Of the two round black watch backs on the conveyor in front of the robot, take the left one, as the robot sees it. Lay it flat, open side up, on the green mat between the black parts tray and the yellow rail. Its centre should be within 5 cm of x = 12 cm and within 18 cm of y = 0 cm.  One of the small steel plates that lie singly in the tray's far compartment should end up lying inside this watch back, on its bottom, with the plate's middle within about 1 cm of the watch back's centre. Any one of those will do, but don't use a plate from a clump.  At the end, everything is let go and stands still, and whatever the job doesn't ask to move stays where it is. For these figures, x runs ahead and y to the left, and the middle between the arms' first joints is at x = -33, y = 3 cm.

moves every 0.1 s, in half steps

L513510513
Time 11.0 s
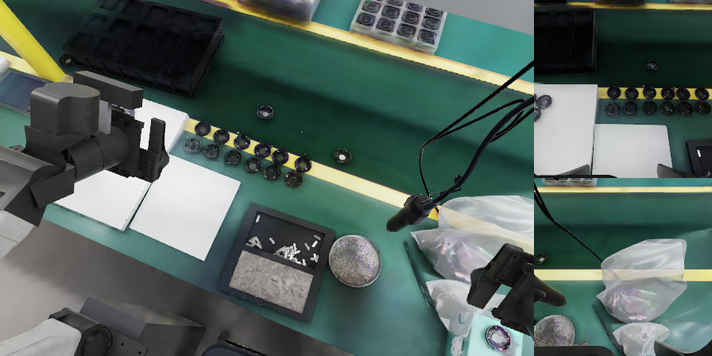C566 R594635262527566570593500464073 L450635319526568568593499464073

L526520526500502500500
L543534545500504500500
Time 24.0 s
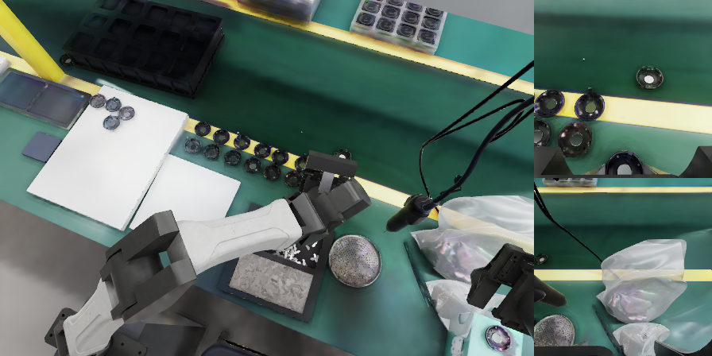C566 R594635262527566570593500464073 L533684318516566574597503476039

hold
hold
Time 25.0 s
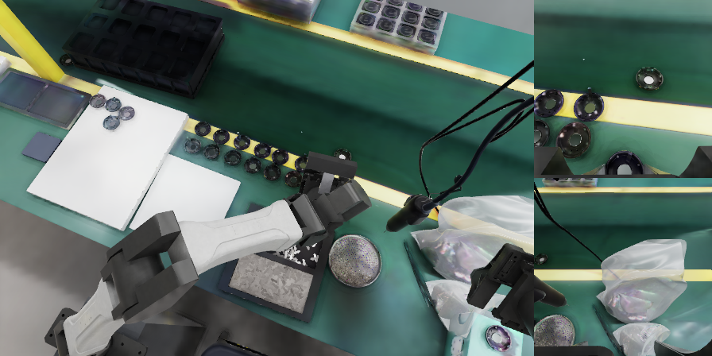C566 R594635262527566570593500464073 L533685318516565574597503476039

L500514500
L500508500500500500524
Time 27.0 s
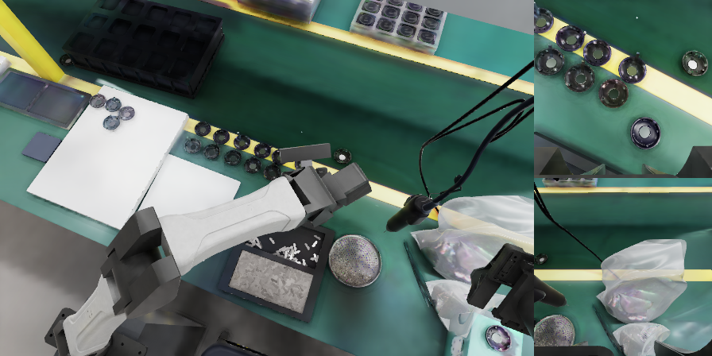C566 R594635262527566570593500464073 L524679307498587550599495513040

L451464455455460487500
L455458455457460485490
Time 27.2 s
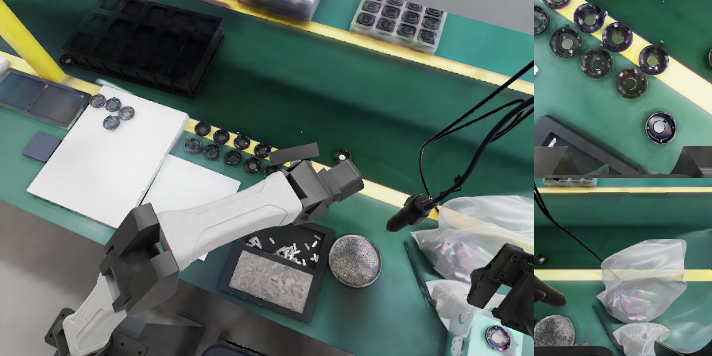C566 R594635262527566570593500464073 L521680305495591541597495523033

L457454455457458485500
L455454453457458483489
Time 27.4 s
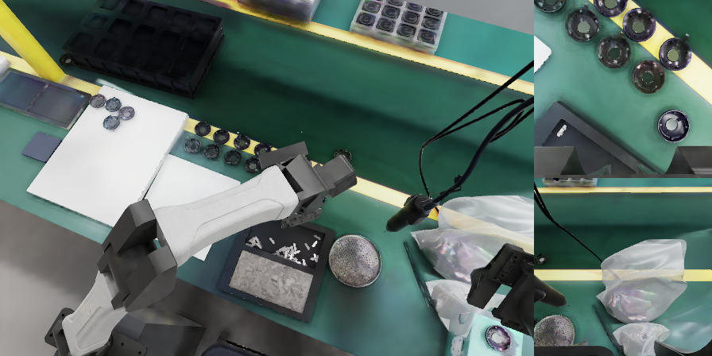C566 R594635262527566570593500464073 L519680302493595532594496533027

L453456451457458485495
L451464449459460485493
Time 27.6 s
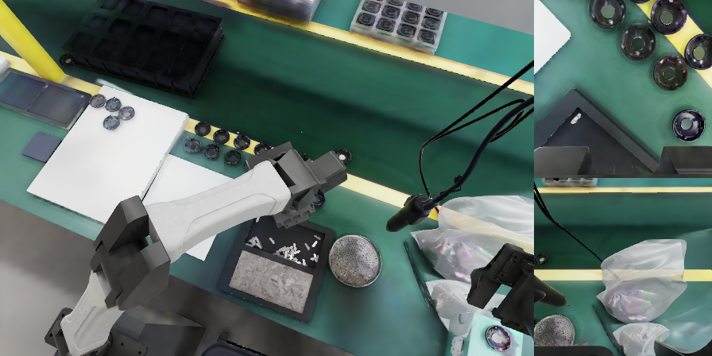C566 R594635262527566570593500464073 L515680300493597522591497542020

L459468455463464488500
L466470460469470488500
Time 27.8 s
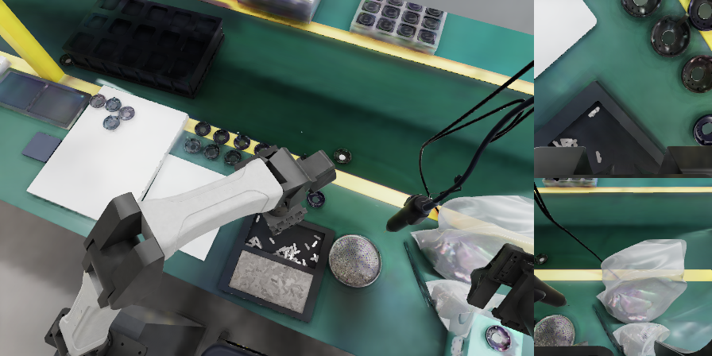C566 R594635262527566570593500464073 L512682297492599513587500550020

L478468471475474486500
L483468477479480487500
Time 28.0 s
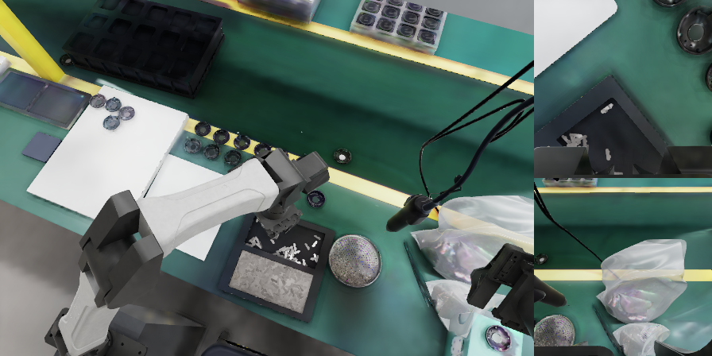C566 R594635262527566570593500464073 L510683294491599507584504555020

L489466485483482487500
L494466492487484487500
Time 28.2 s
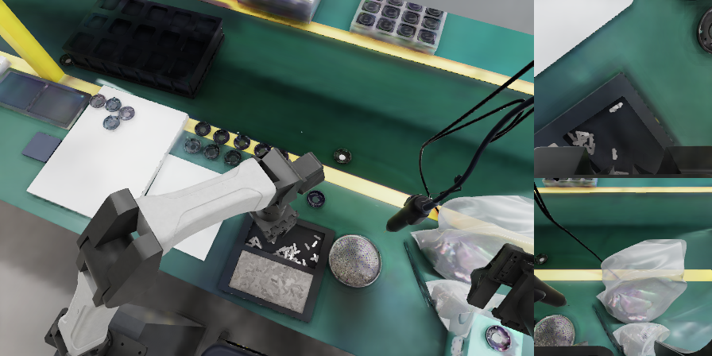C566 R594635262527566570593500464073 L509684293492600502582506557020

L496468496493488488500
L500470500495490488500
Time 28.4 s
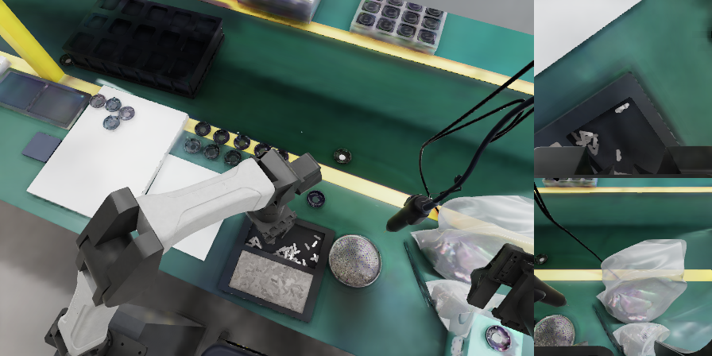C566 R594635262527566570593500464073 L508685292491600500580507559020

L502468504499492488500
L507462508501494486500
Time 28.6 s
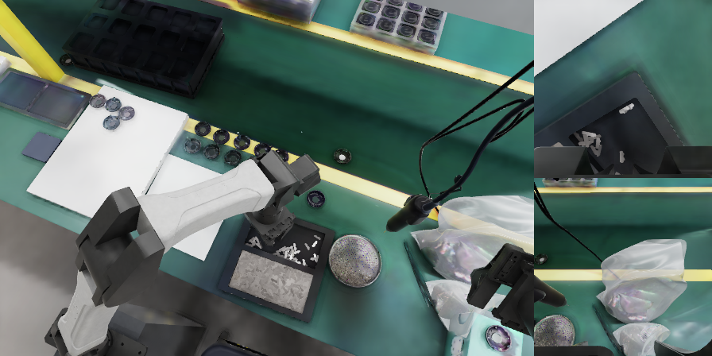C566 R594635262527566570593500464073 L508686291491600499580508560020

L507460510501496486500
L505460510501496486500
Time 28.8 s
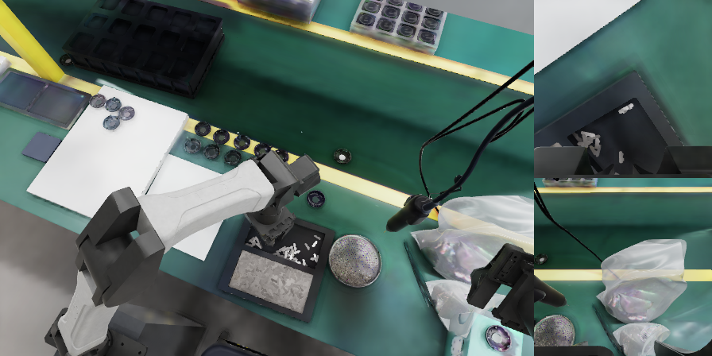C566 R594635262527566570593500464073 L508686291491600499580508560020

L505458510501496486500
L505458510503496488500
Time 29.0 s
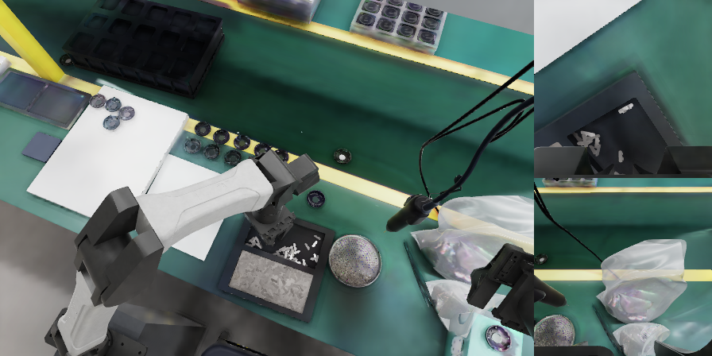C566 R594635262527566570593500464073 L508685292493600498579507561020

L506462508503496488500
L504474504502498492500
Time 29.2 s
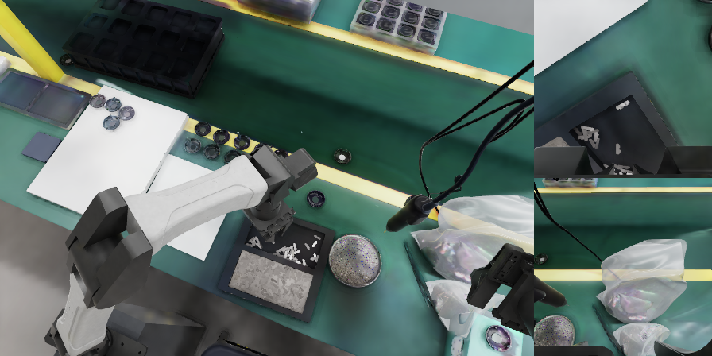C566 R594635262527566570593500464073 L509681293497600500579503561020

L502490500
L500504498
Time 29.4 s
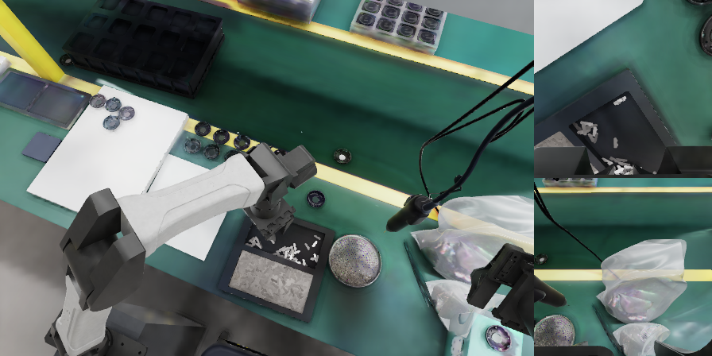C566 R594635262527566570593500464073 L509680293498600500579501562020

L498508498
L498508498
L496508500
L498508500
L498508500
L498506500
L498506500
L498506500
L498506500
L498506500
L498506500
L498506500
L498506500
L498506500
L500504500
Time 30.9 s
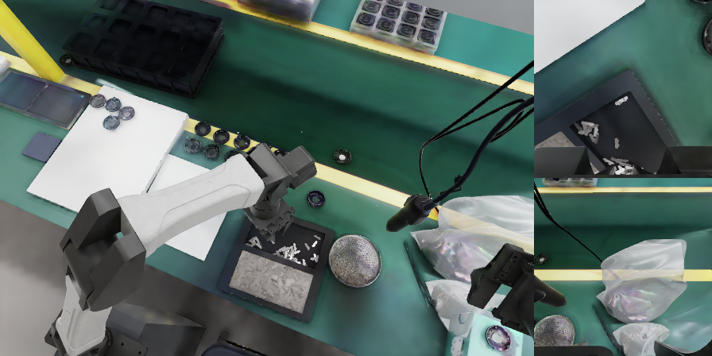C566 R594635262527566570593500464073 L509680292498600500579502562020

L500504500
hold
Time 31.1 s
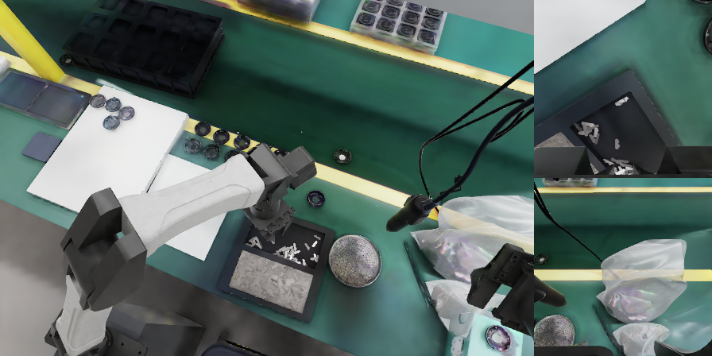C566 R594635262527566570593500464073 L509680292498600499579502562020

hold
hold
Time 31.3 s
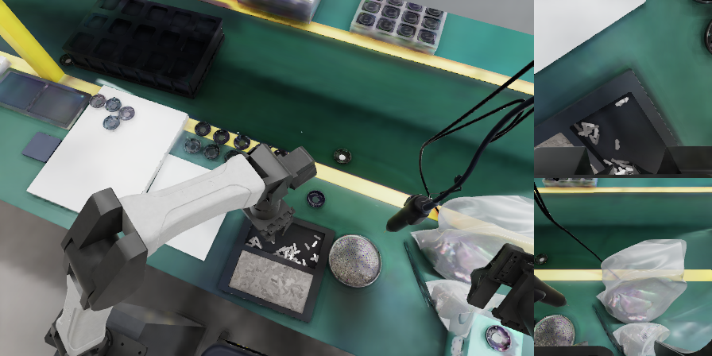C566 R594635262527566570593500464073 L509681292497600499579502562020

hold
L496506500
L490512499
L486520499
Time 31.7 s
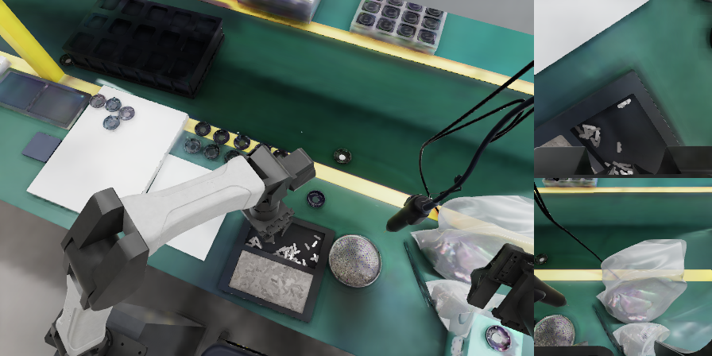C566 R594635262527566570593500464073 L508682292496600499579504562020

L486520501
L494508506
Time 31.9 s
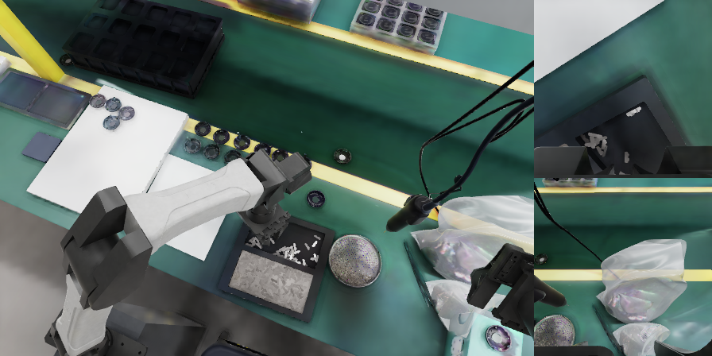C566 R594635262527566570593500464073 L506685291495600497578506562020

L502502508504504494500
L506500508504504494500
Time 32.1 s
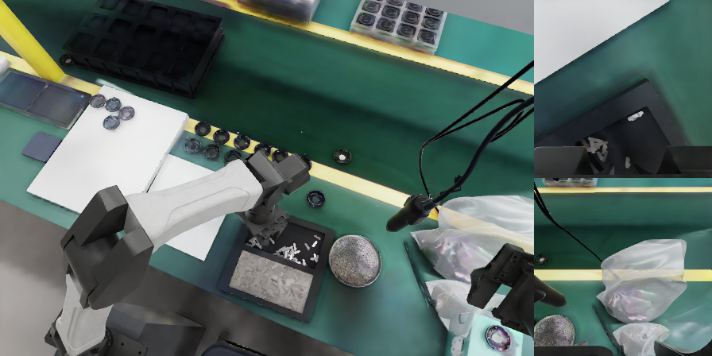C566 R594635262527566570593500464073 L506686291495600498578505562020

L504502506504504494500
L502504504502504496500
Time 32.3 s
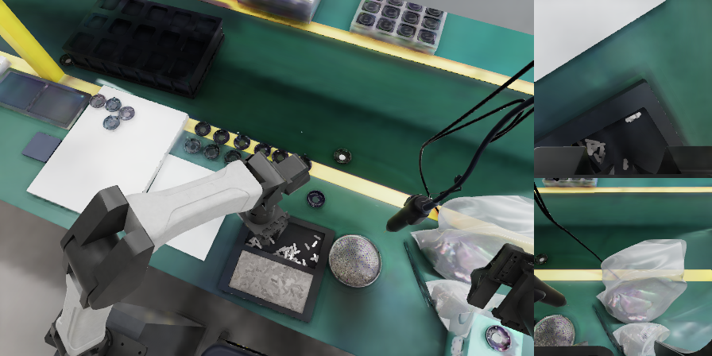C566 R594635262527566570593500464073 L506687292496600498578505562020

L502506504
L502504504502504496500
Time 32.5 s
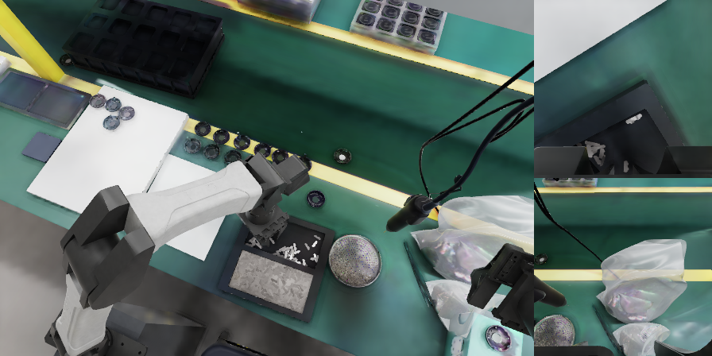C566 R594635262527566570593500464073 L506687292496600498578504562020

L502506504
L500506502
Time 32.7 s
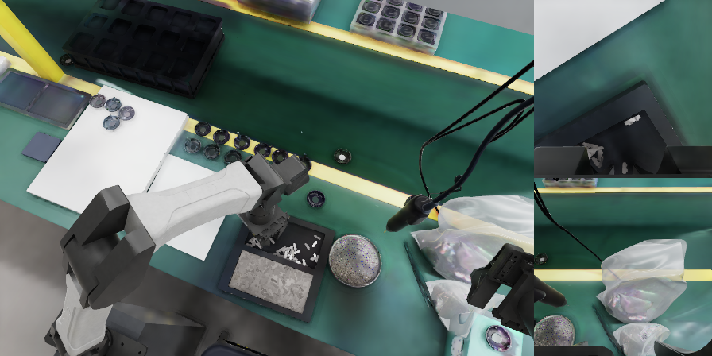C566 R594635262527566570593500464073 L506688292497600498578504563020

hold
hold
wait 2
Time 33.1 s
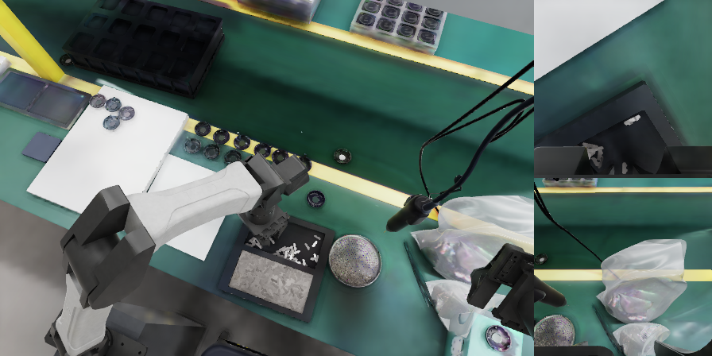C566 R594635262527566570593500464073 L506688292497600498578503562020

hold
hold
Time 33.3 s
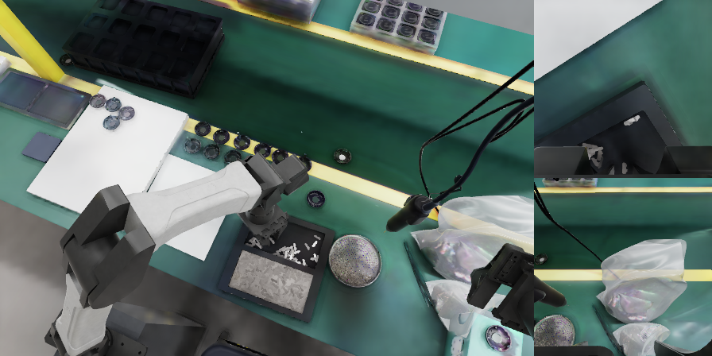C566 R594635262527566570593500464073 L506688292497600498578503562020

hold
hold
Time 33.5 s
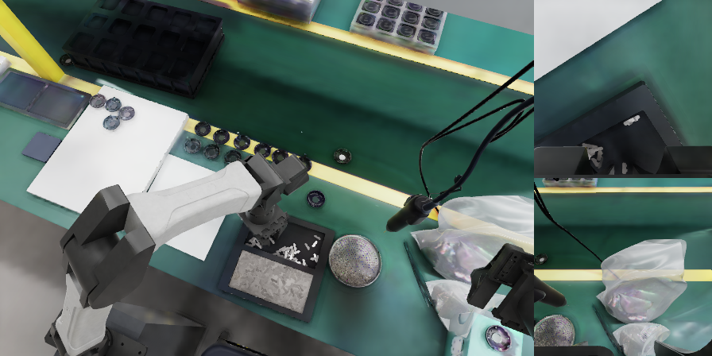C566 R594635262527566570593500464073 L506688292497600498579503562020

L500502502502502498479
L500502502502502498479
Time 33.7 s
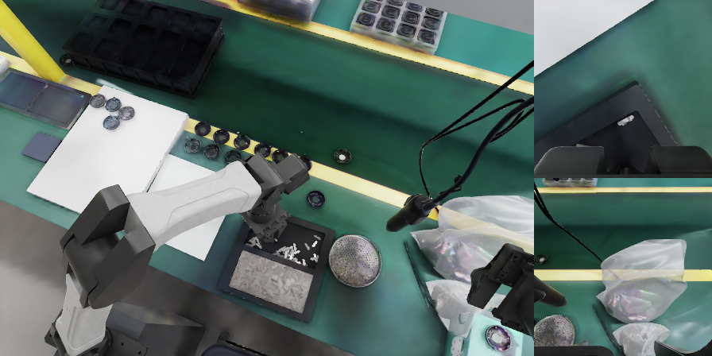C566 R594635262527566570593500464073 L508688293499600500579501562005

L492502496498502502492
L489502491
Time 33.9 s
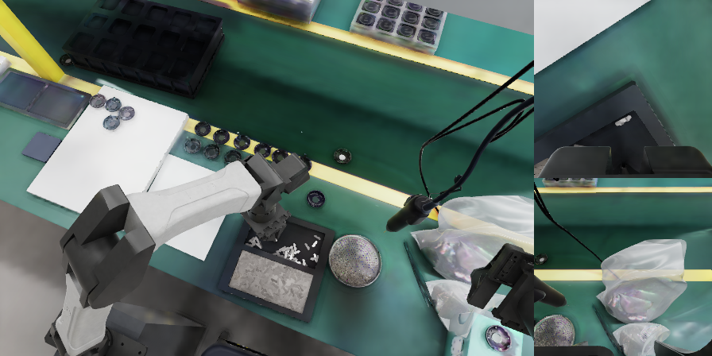C566 R594635262527566570593500464073 L508688293500600500579500562003

L489502491
L489502491
L489502491
L489502491
L489502491
L489502491
L489502491
L489502491
L489502491
L489502491
L489488491
L489474491
L490452493502508506497
L492430496504514506497
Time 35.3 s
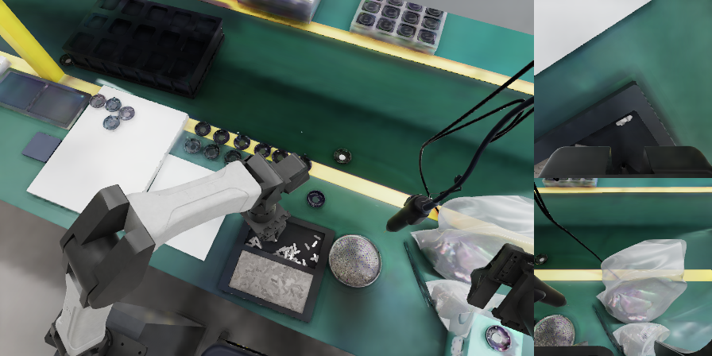C566 R594635262527566570593500464073 L507687293499600499579502561003

L507420508512528505497
L523418521520540503497
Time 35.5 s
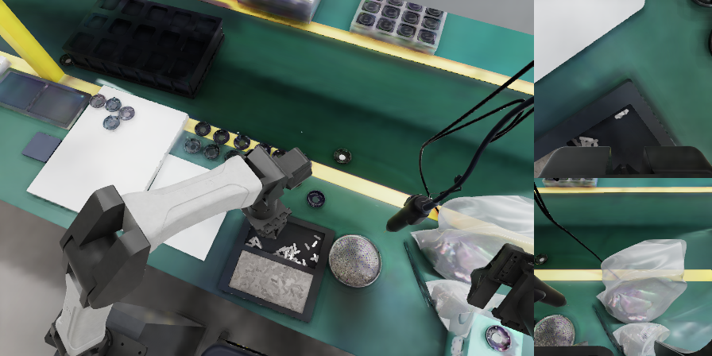C566 R594635262527566570593500464073 L508682295499600502582500557003

L530434530526546504497
L532458526525552510497
